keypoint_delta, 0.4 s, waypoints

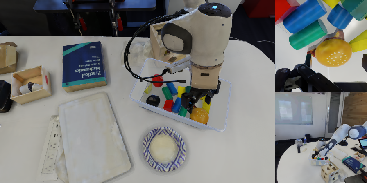R 219 537 204, 14 94 -32, 90 2 44, 80. Camera 598, -2 89 45, 100 2 0

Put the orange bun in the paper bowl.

R508531481504498493511495498
